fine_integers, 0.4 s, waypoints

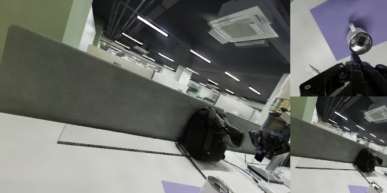R 470 -94 292, 1 -3 -100, 61 79 -2, 0. Camera 300 511 400, 89 -44 -14, -36 -85 38
47037,-9437,29174,10042,29542,-463,0

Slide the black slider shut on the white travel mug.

53069,-8317,15483,14376,25286,-1955,14
